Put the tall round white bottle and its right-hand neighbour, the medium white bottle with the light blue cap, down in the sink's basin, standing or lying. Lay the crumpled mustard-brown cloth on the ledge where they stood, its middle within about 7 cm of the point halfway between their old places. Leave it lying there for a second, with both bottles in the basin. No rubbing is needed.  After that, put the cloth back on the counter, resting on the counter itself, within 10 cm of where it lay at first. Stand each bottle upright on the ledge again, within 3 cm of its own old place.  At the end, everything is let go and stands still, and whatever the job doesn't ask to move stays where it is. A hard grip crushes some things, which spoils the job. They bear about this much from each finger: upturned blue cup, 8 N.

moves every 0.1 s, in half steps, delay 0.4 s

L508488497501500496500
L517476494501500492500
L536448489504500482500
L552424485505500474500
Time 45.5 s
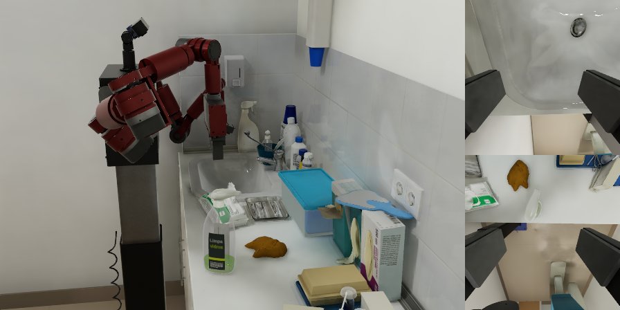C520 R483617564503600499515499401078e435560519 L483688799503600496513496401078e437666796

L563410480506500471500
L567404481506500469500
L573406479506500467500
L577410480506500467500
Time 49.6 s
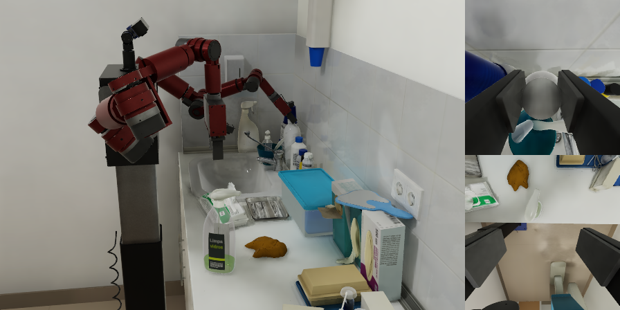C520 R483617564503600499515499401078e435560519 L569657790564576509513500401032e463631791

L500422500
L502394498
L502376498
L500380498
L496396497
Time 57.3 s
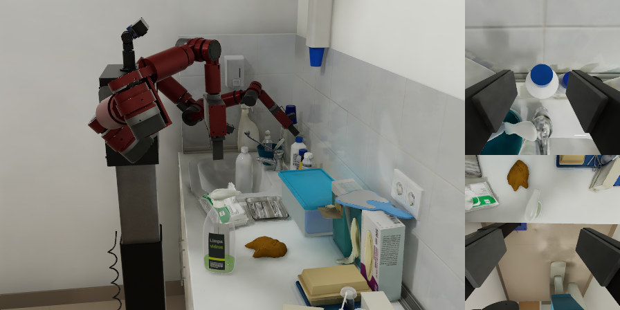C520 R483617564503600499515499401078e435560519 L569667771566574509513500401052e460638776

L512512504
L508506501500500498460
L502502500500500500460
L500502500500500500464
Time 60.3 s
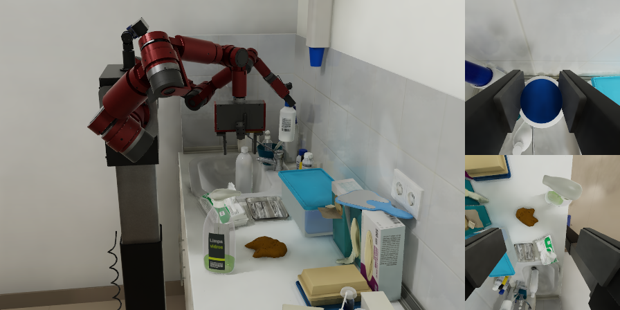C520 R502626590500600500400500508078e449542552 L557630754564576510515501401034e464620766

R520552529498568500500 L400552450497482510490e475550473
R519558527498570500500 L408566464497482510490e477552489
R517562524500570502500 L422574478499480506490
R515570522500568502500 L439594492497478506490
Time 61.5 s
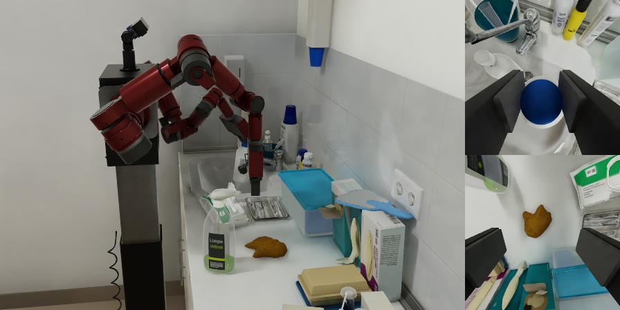C520 R514669606500600501513499599078e469551586 L512676740547584529555499416033e444658758

R500532502498516502500 L506554559496488501490
R500514500500506502500e513512479 L505534541496492499490e482516516
R500504500e510504471 L503522525e485512506
L501510508
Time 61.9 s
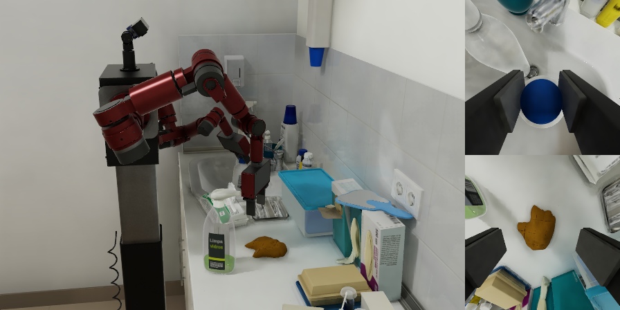C520 R515684608500600500546500589078e477560591 L510695750541585533566497425033e437667764

L499502504
hold
hold
R502512500496502501500 L500510498
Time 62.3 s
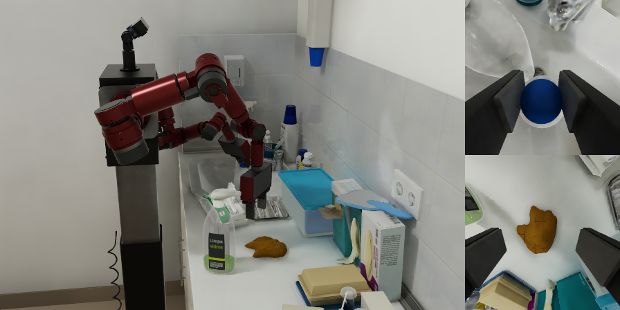C520 R515686608500600500548500588078e479562590 L511700756540586533569496428033e434670767

R506524499491502505500 L501522496
R510536499487500508500 L498522498
R514546502483500510500 L498518500500498498490
R514548504483500510500 L498516500
R512548504483500510500 L498514500
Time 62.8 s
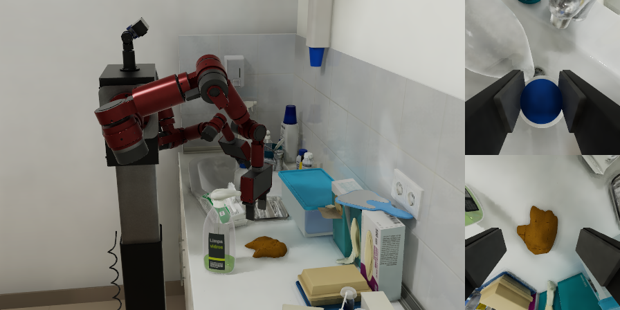C520 R515688607498600497549504587078e480566592 L511703756540586533569496427033e433671768

R508538503487502506500 L500506500
R504526503493500505500
R502512500 L500500500500500500517
R502504502 L500500500500500500517
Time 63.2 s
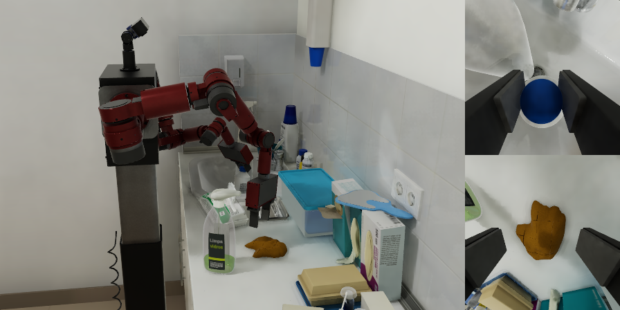C520 R518696607492599485549517586078e484575598 L511706756540585533569495428033e432672768

L500500500500500500512
hold
hold
hold
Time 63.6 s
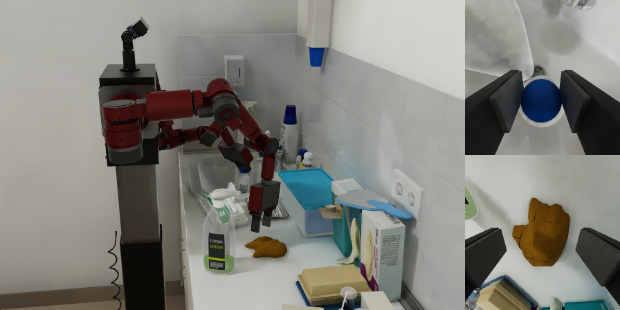C520 R519700607489597481548522585078e486583602 L511706756540585533569495428050e432672768

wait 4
R500516500 L493484495
R500530500 L485468488
R498544498 L484444470500506498500
R498552498 L483426457501510496500
R496544499 L504414436501524490500
R498532500 L523408418502536486500
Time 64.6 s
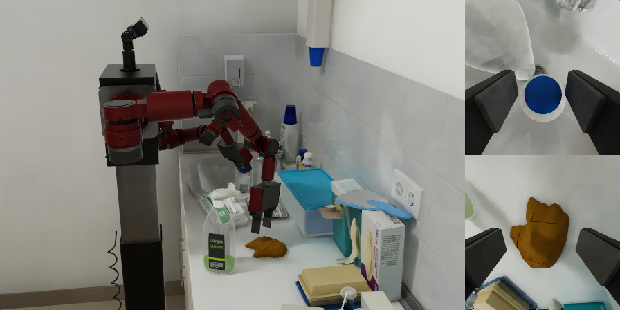C520 R519703608489598481548522585078e487584602 L510704755540585533569495428050e432671767

R500522500 L533400422494536485500e525468465
R498518500 L537392430488534486500e529464465
R498510500498502500484 L535388446475526491506
R498502500498502500484 L535382460465522493506
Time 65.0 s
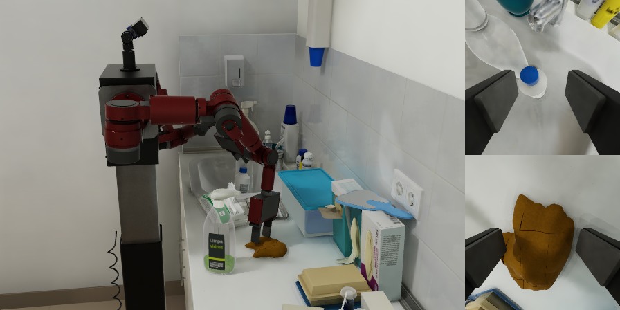C520 R519711608489598481548522585078e488591603 L509688745548583529559494420050e435668762

R500500500500500500477 L532396472466516496505
R500498500500500500482 L527412479472512498500
R500496500500500500477 L518440486480508499500e536464517
R500494500500500500482 L511462493488504498500e530478530
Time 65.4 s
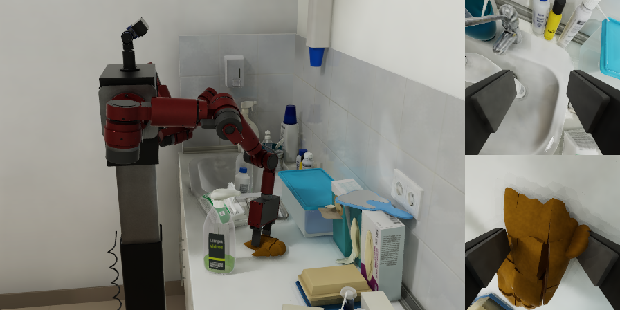C520 R519714608489597480549523584064e489594604 L517663731559581501536475410055e443659757

R500496498500500500463 L508482503
R500500500500500498467 L504494501
R500500500500500500480
R500498500500500500481
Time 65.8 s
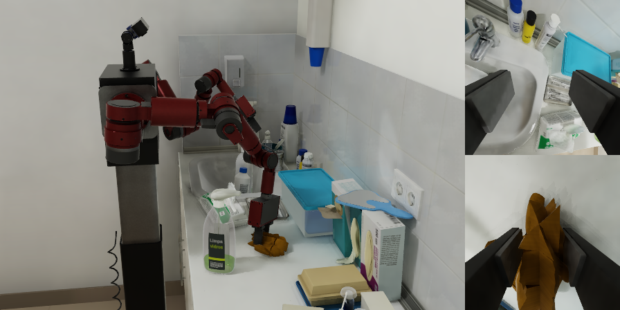C520 R519714608489597480548523584033e488594604 L521650727559579485530461413058e449652756

R500500500500500500481
hold
hold
hold
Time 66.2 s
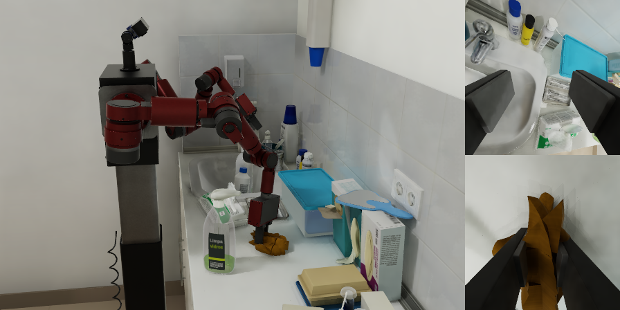C520 R519714608489597480548523585020e488593604 L521649727559579485530461413058e450651758

hold
hold
hold
R502484500 L499498496494496503500
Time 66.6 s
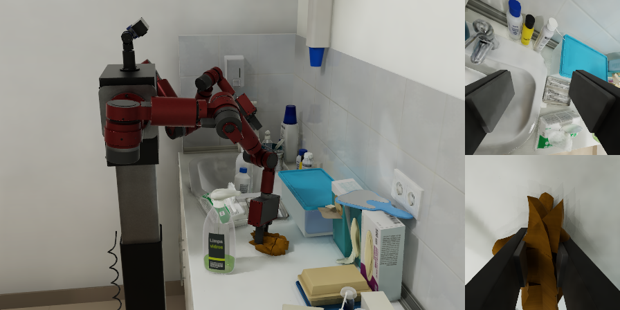C520 R519713607489597480548523584020e488593604 L521649727559579485530461413058e450650757

R504468501 L499494492489494509500
R510438501 L501486480478486517500
R512416502 L504478470467478524500e521458491
R514408514503490496490 L503474464462478527500e525454497
R513408522504480497490 L506472472462476527500
R513408542504462497490 L502474468462474529500
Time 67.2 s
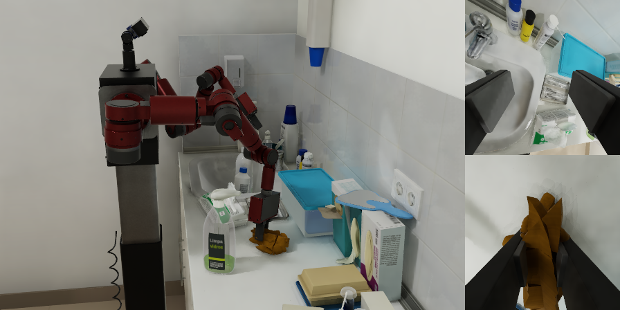C520 R519709607488597480548523584020e488589603 L521649726556581482536457418058e451648756

R515410558505448495490 L500478466464472530500
R513412570507438493490 L498480466466470530500e514470502
R512414576507432491490 L496484467468470532500e515476512
R510418578507430491490 L497490479473468533500
